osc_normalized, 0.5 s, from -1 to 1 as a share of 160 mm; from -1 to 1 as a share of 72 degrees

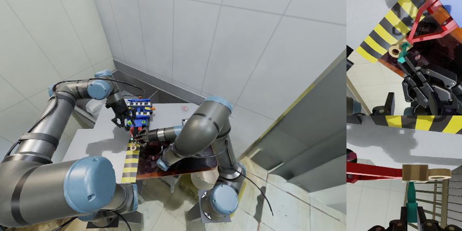R 349 165 181, 4 94 -34, -99 -1 -14, 16. L 370 170 290, -34 -27 -90, 72 -70 -6, 48. Camera -92 -51 951, 63 -4 -77, -4 -100 2

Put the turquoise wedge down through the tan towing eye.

[0.006, 0.001, -0.032, 0.000, 0.000, 0.000, 1.00, 0.000, 0.000, 0.000, 0.000, 0.000, 0.000, -0.10]
